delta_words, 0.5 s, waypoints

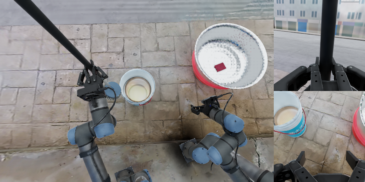R 404 940 133, -17 88 45, 92 -2 38, 88. L -215 587 260, -29 0 96, 95 -11 29, 26. Camera 1555, 0 97 23, 100 0 0

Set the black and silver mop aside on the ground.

L left 150 down 16 near 61 ccw 5 close 26
